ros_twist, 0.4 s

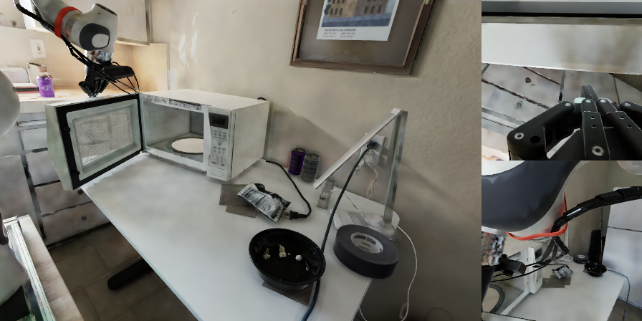R 384 579 288, -11 41 -91, -87 -48 -11, 0. Camera 75 -511 461, 70 61 -37, 68 -73 8

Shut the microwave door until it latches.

twist: {linear: {x: 0.027, y: -0.056, z: -0.003}, angular: {x: 0.00, y: 0.00, z: 0.00}}
gripper: {position: 0.000}
